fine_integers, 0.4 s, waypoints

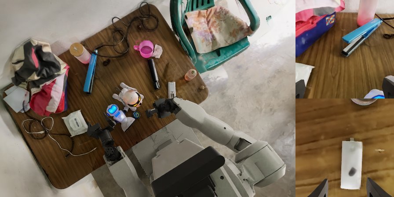R 308 -57 33, 6 38 -92, 98 -18 -2, 44. L 436 238 167, 91 -1 -41, 0 -100 3, 90. Camera 306 6 1314, 7 -4 -100, -52 -85 0
30803,-5707,3336,-21906,-18188,-4223,4386,43632,23764,16714,26191,259,16940,8958

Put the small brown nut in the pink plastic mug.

28928,-11357,7376,-21583,-19532,-3694,4476,43633,23764,16715,26191,259,16940,8934
